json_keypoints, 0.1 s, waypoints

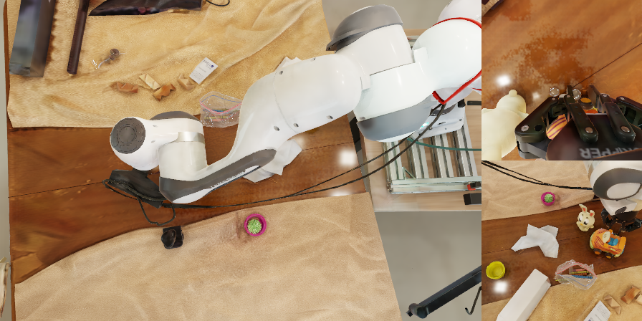R 736 151 23, 2 -1 -100, 88 -47 3, 33. Camera 525 344 974, -1 -21 -98, -100 5 0
{"arm": {"points": [733.2, 152.7, 143.2, 712.6, 163.8, 22.5, 759.7, 139.0, 23.9]}}

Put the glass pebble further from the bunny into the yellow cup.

{"arm": {"points": [725.8, 152.1, 145.2, 704.8, 164.2, 24.7, 751.5, 139.4, 25.7]}}
